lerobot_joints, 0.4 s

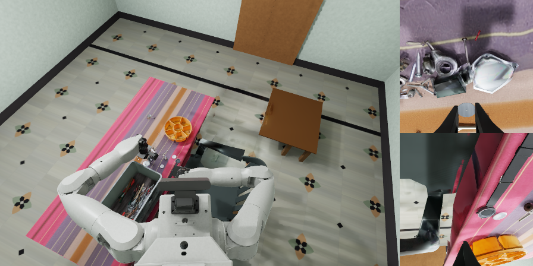R joints -58 -32 91 119 62 -13 85, 451 40 101, 51 3 -86, 19 97 15, 0. L joints 64 56 -85 -91 -14 7 74, 575 295 53, -1 0 -100, -87 48 1, 15. Camera -108 -27 1422, 54 -3 -84, -2 -100 3
{"right_j1.pos": -58.3, "right_j2.pos": -32.2, "right_j3.pos": 90.8, "right_j4.pos": 118.5, "right_j5.pos": 62.5, "right_j6.pos": -13.3, "right_j7.pos": 84.7, "right_grip.pos": 0, "left_j1.pos": 63.8, "left_j2.pos": 55.6, "left_j3.pos": -84.7, "left_j4.pos": -91.3, "left_j5.pos": -13.9, "left_j6.pos": 7.4, "left_j7.pos": 74.2, "left_grip.pos": 17}

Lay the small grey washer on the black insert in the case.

{"right_j1.pos": -58.3, "right_j2.pos": -32.2, "right_j3.pos": 90.8, "right_j4.pos": 118.5, "right_j5.pos": 62.5, "right_j6.pos": -13.3, "right_j7.pos": 84.7, "right_grip.pos": 0, "left_j1.pos": 64.0, "left_j2.pos": 51.6, "left_j3.pos": -84.5, "left_j4.pos": -92.7, "left_j5.pos": -13.5, "left_j6.pos": 15.2, "left_j7.pos": 75.8, "left_grip.pos": 14}
